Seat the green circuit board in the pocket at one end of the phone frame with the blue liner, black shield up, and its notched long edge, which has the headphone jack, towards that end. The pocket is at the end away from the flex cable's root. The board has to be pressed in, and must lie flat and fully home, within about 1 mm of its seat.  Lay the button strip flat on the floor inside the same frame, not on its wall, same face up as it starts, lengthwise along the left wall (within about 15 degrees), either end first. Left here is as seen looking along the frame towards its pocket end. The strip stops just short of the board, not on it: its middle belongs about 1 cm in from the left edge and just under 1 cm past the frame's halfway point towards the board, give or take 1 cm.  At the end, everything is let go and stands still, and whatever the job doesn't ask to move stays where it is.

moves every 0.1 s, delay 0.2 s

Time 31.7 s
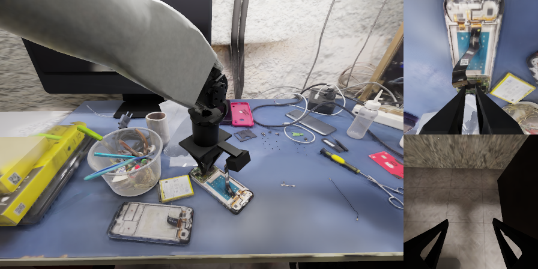C538 R589691321498575566600500503089e606644178 L501589329503600502429503430018e435467274 E500538

L498503500
L498503500
L499503500
L499503500
L499503500
L499502500
L499502500
L499502500
L499502500
L499502500
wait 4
L510491503500495500500
L520480506500491500500
L532484505500489500500
L540489507501488500500
L534496504500489500500
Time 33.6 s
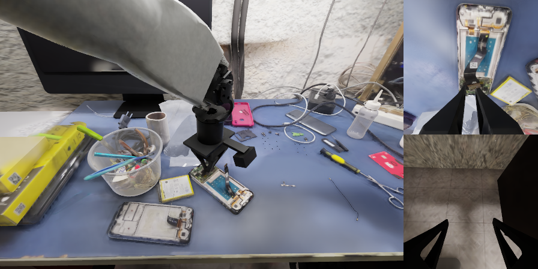C538 R589691321498575566600500503089e606644178 L507586330501600502438502422018e439467275 E500538

L533499498500489500500e519505511
L535497495500488500500e518505510
L533496494499489499500
L533496493500489499500
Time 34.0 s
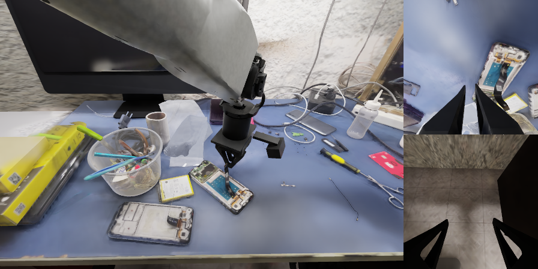C538 R589691321498575566600500503089e606644178 L520586329500600502453502412018e448468278 E500538

L534496488500488500500
L533496487500489500500
L533496487500490499500
L530497488500490499500e516502503
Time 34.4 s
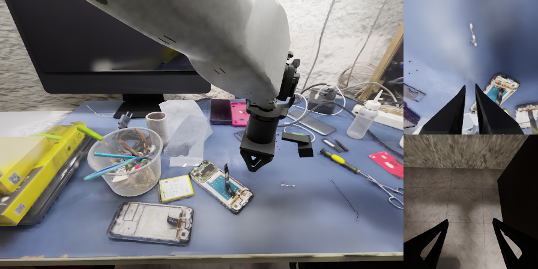C538 R589691321498575566600500503089e606644178 L534585325500600502471502404018e456469281 E500538

L527497490500491499500
L522497492500493499500
L517499493500495500500
L515500495500496500500e518495493
